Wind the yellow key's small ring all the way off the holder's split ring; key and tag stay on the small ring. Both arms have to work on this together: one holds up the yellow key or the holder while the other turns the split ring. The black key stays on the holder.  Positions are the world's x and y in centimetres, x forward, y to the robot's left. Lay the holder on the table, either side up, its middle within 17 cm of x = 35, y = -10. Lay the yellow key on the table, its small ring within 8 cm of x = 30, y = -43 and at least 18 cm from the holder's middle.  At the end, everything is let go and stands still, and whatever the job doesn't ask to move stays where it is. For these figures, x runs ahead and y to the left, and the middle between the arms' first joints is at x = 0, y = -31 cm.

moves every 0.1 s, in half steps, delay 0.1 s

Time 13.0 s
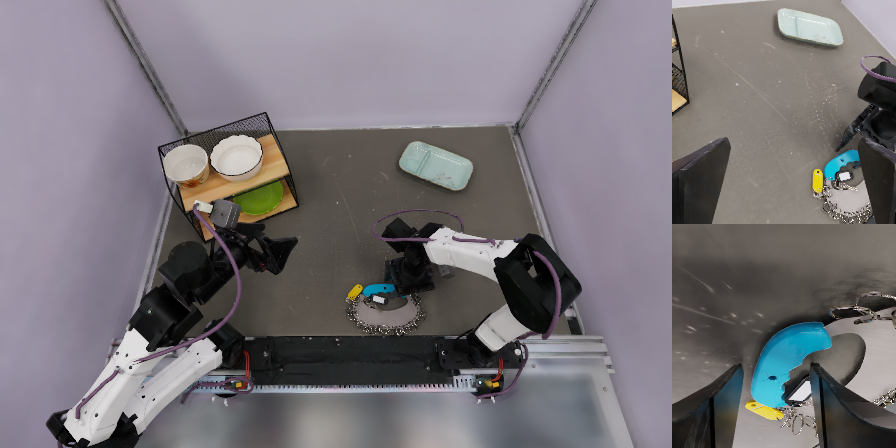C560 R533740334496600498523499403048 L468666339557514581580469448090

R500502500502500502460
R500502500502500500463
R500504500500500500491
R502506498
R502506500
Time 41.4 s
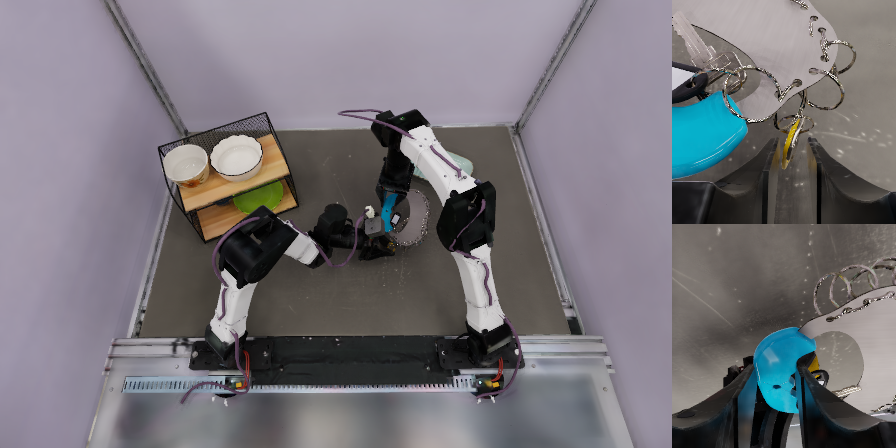C560 R532715384500600498595499468029 L535730358598519498498498400020

L500500500500500500495
L500500500500500500495
L500500500500500500495
L500500500500500500495
L500500500500500500495
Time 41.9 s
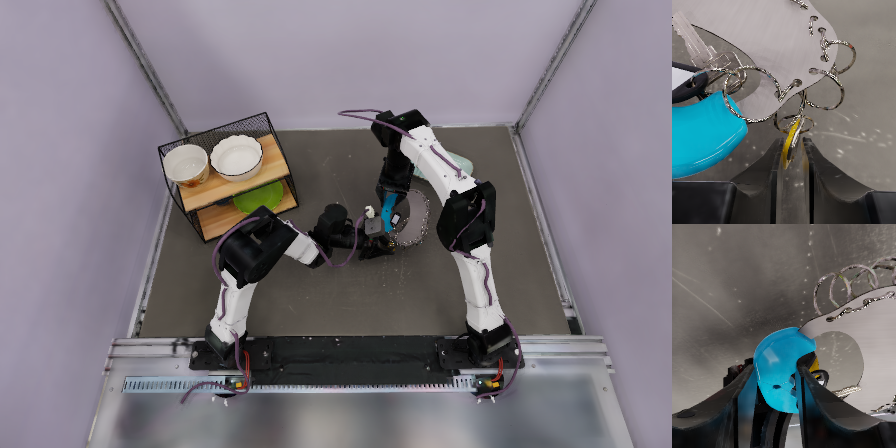C560 R532715384500600498595499468029 L535730358598519498498498400012

L500500500500500500495
L500500500500500500495
L500500500500500500495
hold
hold
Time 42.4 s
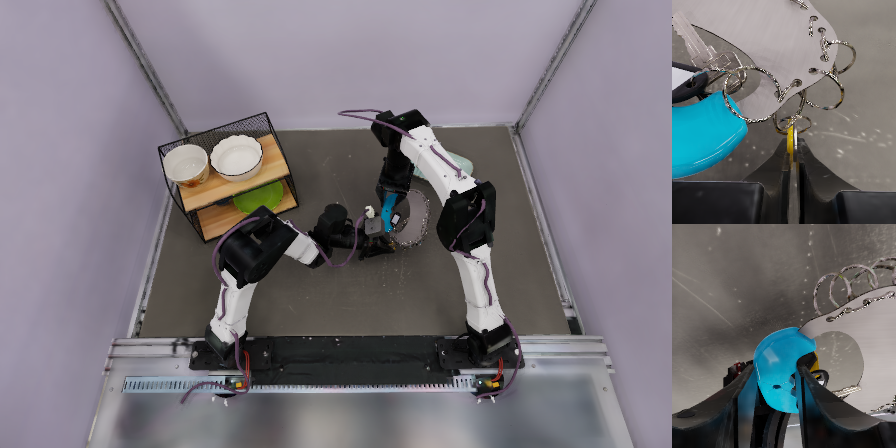C560 R532715384500600498595499468029 L535730358598519498498498400004

hold
L500500500500500500508
hold
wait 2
R496504500500496500490 L490502499500494504500
R492506500500490500490 L480506501500488506500
